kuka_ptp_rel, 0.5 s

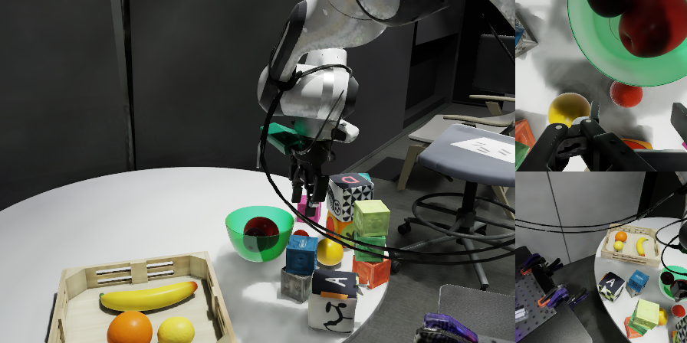R joints -13 45 -34 -101 44 135 70, 490 -439 105, 10 6 -99, 64 -77 2, 70. Camera 234 547 570, 32 -88 -35, -94 -34 0

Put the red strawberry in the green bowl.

PTP_REL {A1 -0.39, A2 1.89, A3 0.28, A4 0.73, A5 1.84, A6 0.65, A7 1.45}
GRIP(70.2)
